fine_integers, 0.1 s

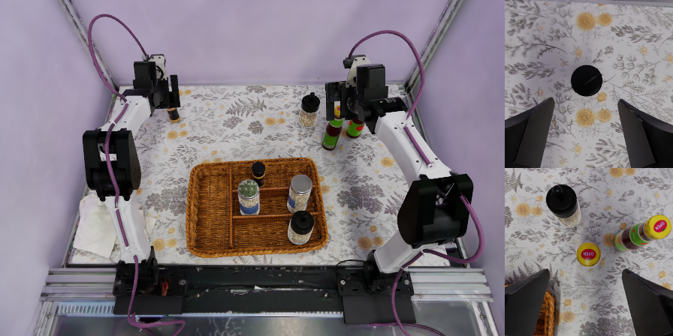R 446 -242 222, 77 11 -63, 13 -99 0, 85. L 567 316 134, 77 2 -64, 3 -100 1, 73. Camera -183 2 953, 51 2 -86, 0 -100 -2
44575,-24183,22213,-27728,-1863,-13302,8493,56674,31594,13359,-28366,-421,-13340,7311

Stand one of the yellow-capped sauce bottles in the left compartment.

46221,-24139,15785,-27847,-1896,-13081,8520,56679,31594,13363,-28364,-421,-13344,7290
